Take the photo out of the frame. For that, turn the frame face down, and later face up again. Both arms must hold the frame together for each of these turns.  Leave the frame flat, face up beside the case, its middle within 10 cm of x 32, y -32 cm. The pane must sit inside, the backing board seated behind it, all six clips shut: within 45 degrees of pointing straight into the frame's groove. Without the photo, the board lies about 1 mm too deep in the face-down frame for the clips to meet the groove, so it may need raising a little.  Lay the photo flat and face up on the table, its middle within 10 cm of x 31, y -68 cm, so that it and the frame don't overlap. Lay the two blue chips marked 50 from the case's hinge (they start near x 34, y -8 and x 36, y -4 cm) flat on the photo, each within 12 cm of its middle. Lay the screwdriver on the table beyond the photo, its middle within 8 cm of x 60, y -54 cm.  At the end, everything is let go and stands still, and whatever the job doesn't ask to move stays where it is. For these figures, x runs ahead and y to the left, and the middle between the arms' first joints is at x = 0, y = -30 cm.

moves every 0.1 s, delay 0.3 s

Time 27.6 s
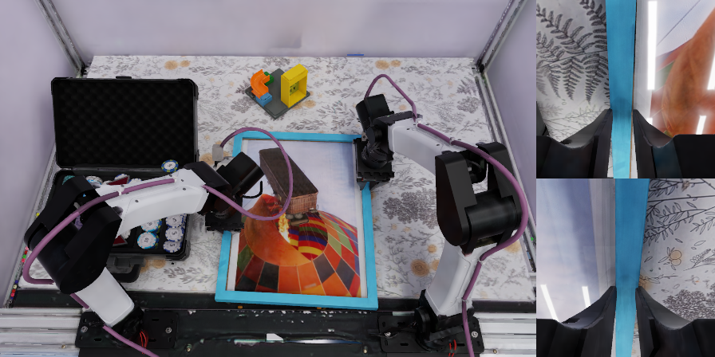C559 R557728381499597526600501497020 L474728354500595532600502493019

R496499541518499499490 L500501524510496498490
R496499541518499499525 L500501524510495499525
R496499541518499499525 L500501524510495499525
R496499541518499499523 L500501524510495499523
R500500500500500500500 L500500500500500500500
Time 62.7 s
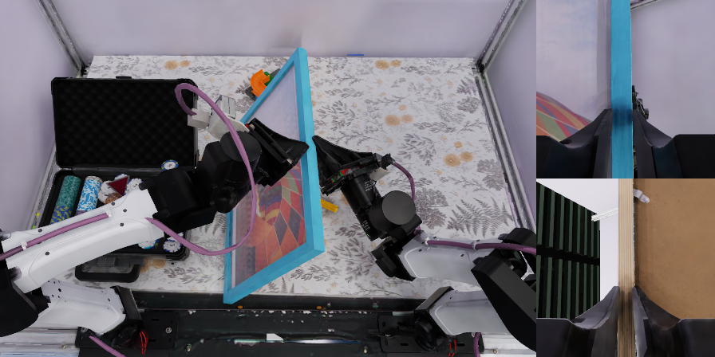C559 R520663368455473585448586500015 L512659362551530580552415499020

R498499498 L503502497
R498499498 L503502497
R498499498 L503502497
R498499498 L503502497
R498499498 L503502497
R498499498 L503502497
R498499498 L503502497
R498499499 L503502497
R490494499501499496490 L491498498500502497490
R481488499500499492490 L480493498500501493490
R471484499500499488490 L469490498500501489490
R465484499499499486490 L464491498499501485490
R466484502497500484490 L466490501498501483490
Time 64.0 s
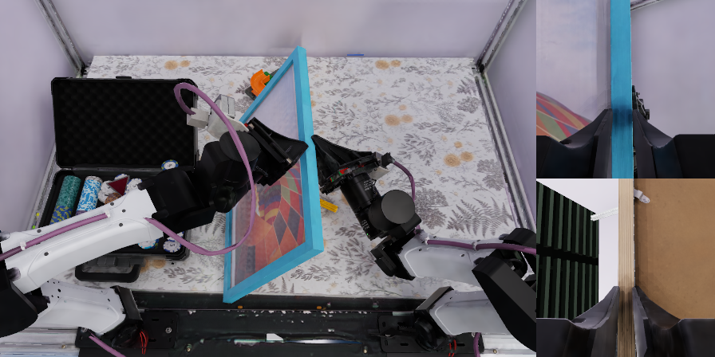C559 R518661368455473585451587502015 L510658362551529581552414498020

R469482504496501482490 L468489503497501480490
R478476505496501480490 L477483504497501478490
R485473505496502478490 L485480505496501476490
R503477506496502480490 L504483506496501478490
R517482507495502483490 L518487507495501480490
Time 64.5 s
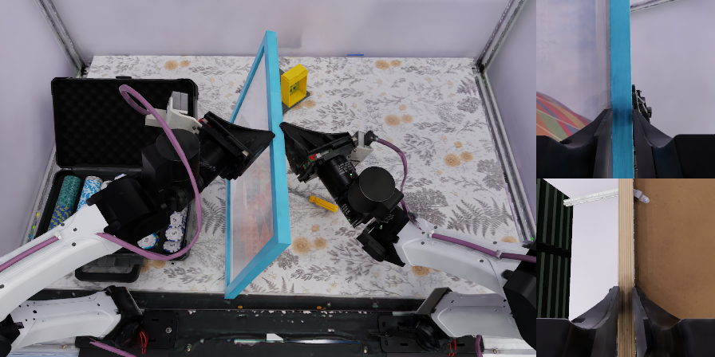C559 R504650368448482584471596503015 L496648362556516581533406495020

R532495508495501487490 L534498509494501484490
R540502509495500490490 L542503510494500487490
R543504508496499493490 L546505509495499489490
R542502507497498494490 L546503508496499490490
R542500507498498495490 L545502508498498490490
